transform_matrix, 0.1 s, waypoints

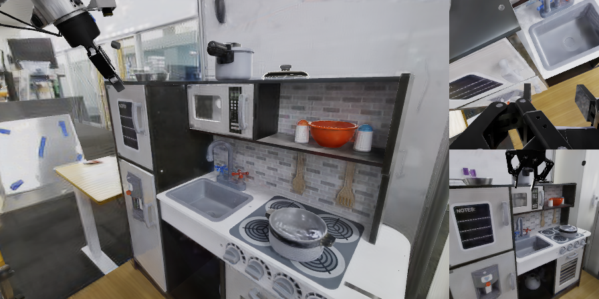R 505 122 360, 50 -5 -86, -43 -88 -20, 52. Camera 193 -469 360, 76 59 -29, 61 -79 -1
matrix: 0.748 -0.433 0.503 0.505 -0.477 -0.878 -0.047 0.122 0.461 -0.205 -0.863 0.360; gripper: 0.052

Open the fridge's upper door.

matrix: 0.825 -0.104 0.555 0.515 -0.093 -0.994 -0.048 0.170 0.557 -0.012 -0.830 0.325
